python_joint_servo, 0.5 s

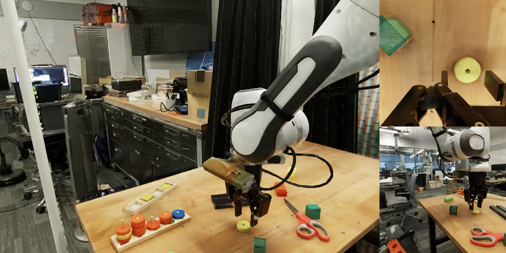R joints -21 0 13 -145 -1 145 92, 457 -65 34, -1 0 -100, 99 -16 -1, 48. Camera 123 459 447, 70 -67 -25, -70 -71 -2
arm.servo_j([-0.371, 0.003, 0.230, -2.522, -0.025, 2.531, 1.600])
arm.gripper.move(0.048)

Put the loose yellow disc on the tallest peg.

arm.servo_j([-0.372, 0.063, 0.228, -2.524, -0.050, 2.604, 1.616])
